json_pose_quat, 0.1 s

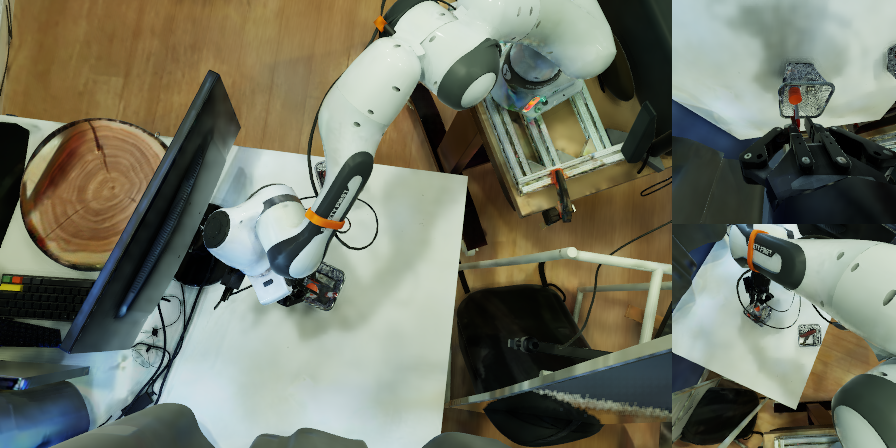R 611 302 159, -37 36 -86, -69 -72 -1, 21. Camera 602 420 1529, -6 -17 -98, -94 33 0
{"arm": {"position": [0.611, 0.302, 0.159], "rotation": [0.103, -0.895, 0.356, 0.247], "gripper": 0.021}}

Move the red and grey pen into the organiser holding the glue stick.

{"arm": {"position": [0.609, 0.301, 0.209], "rotation": [0.099, -0.891, 0.360, 0.259]}}
